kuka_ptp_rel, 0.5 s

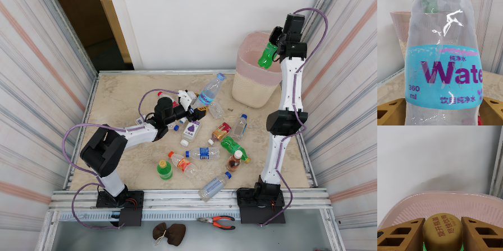R joints -7 134 157 -48 6 16, 614 -397 378, 89 -21 -41, -32 -92 -22, 29. L joints -37 99 52 44 23 -1, 358 -54 242, 49 -87 -5, -87 -49 1, 60. Camera -166 0 962, 49 0 -87, -1 -100 -1

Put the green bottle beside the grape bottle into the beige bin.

R: PTP_REL {A1 0.05, A2 4.77, A3 -1.69, A4 -2.18, A5 2.00, A6 -3.27}
R: GRIP(24.4)
L: PTP_REL {A1 -3.98, A2 13.47, A3 12.60, A4 13.28, A5 -5.86, A6 -4.62}
L: GRIP(56.3)
